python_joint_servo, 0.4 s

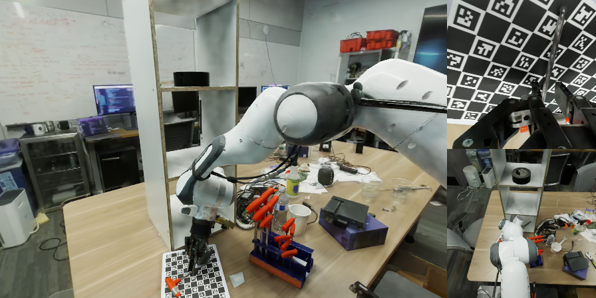R joints 8 57 2 -89 32 131 -110, 611 183 34, -20 40 -90, -98 -11 17, 19. Camera 82 436 628, 78 -56 -29, -58 -81 0
arm.servo_j([0.136, 0.996, 0.030, -1.545, 0.560, 2.286, -1.926])
arm.gripper.move(0.019)

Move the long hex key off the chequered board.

arm.servo_j([0.139, 1.003, 0.023, -1.534, 0.546, 2.265, -1.909])
